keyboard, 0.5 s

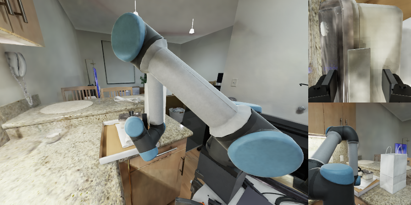R -147 314 590, -25 39 89, 11 92 -37, 43. Camera 323, 0 29 96, 100 -1 0

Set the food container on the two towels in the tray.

> f40 s1 x40
